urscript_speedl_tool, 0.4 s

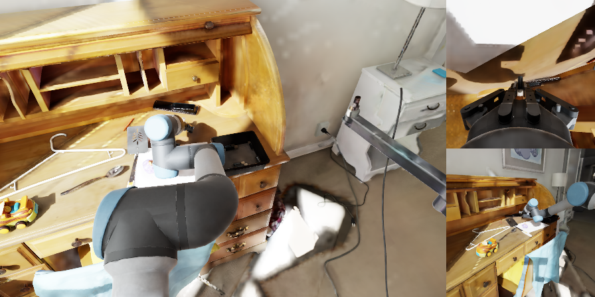R -156 708 867, 11 60 79, -95 -18 26, 13. Camera 759, 1 70 72, 100 -1 0

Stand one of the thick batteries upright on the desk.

speedl(in_tool([0.010, 0.025, 0.003, 0.00, -0.05, -0.27]), a=5)
rq_move(255)
